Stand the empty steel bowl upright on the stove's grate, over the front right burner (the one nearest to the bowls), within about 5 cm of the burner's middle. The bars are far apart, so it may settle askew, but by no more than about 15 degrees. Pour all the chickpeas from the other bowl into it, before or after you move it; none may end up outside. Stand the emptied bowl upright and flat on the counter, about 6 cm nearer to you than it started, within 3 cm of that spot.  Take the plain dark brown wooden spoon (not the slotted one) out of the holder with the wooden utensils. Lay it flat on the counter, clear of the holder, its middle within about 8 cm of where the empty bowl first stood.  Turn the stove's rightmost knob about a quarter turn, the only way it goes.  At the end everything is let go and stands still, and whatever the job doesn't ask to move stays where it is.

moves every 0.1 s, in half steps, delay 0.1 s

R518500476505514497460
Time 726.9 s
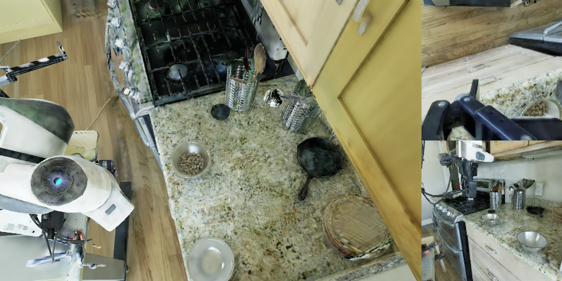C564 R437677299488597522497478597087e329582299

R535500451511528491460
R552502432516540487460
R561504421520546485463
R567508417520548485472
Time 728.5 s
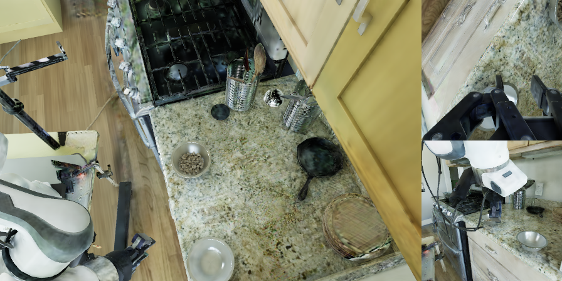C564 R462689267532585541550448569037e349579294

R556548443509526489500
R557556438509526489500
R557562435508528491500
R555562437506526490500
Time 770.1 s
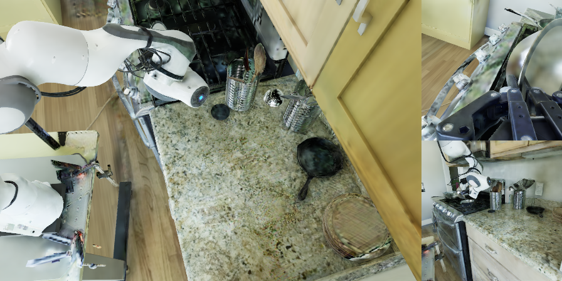C564 R449689432449533579579483558007e400596329

R521522397501486462493
R513516425502488470493
R513512425502488470493
R513512422503486469493
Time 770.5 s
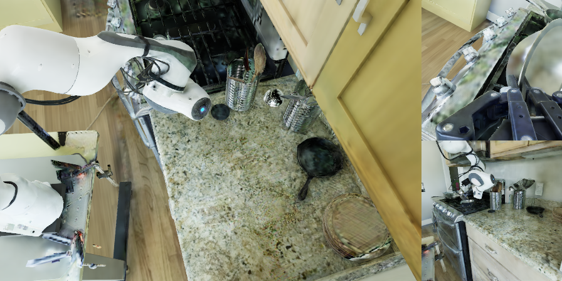C564 R452692418451541577573471561007e398593324

R518514410503486466493
R515512426502488473493
R516512422500488472493
R516514419500486469493
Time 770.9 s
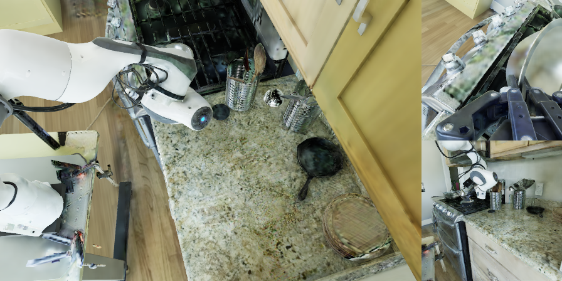C564 R455693407454547575567462564007e396590321

R518516410501484464493
R515514429502488470493
R516516425502488470493
R517520420500486469493
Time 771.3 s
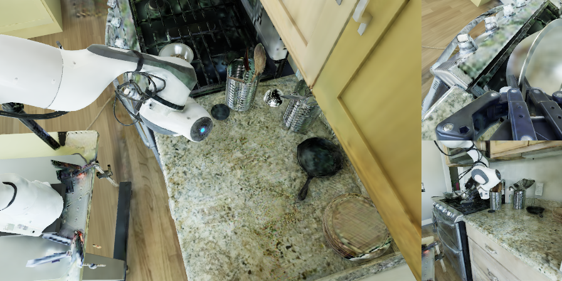C564 R457695396456552574558454567007e393589318

R520524410500486466493
R519520427499488470493
R519522425500488469493
R520524420500486466493
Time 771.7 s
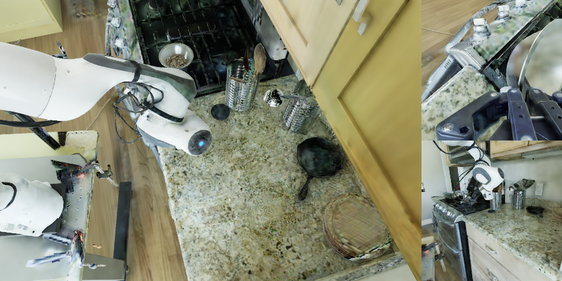C564 R459697384459556572549447569007e392587315

R523528410500486463493
R519524427499488470493
R519524425499488470493
R521528421499486467493
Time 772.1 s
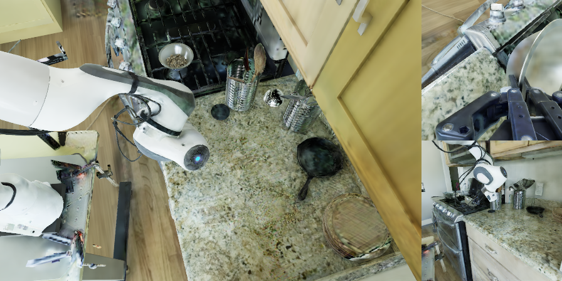C564 R462700373464561571539441571007e390586312

R523532410498484465493
R519526427499486470493
R519526425499486470493
R521528421499486467493
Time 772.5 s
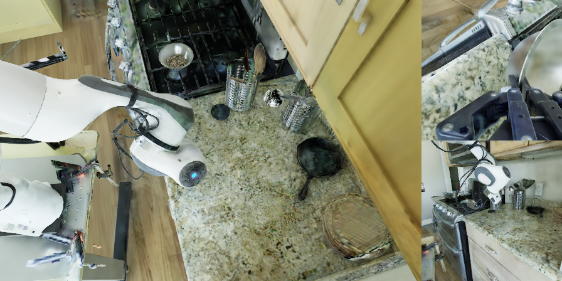C564 R464703362469565570528436572007e390586310

R523532410498484465493
R519526427498488472493
R520526423497486469493
R521528419496486468493
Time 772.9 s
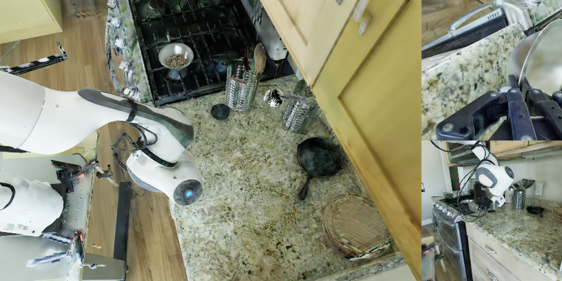C564 R466706351474568569518433572007e390585308

R523532410497484463493
R518526426498486472493
R517530423498486472493
R521534421496484471493
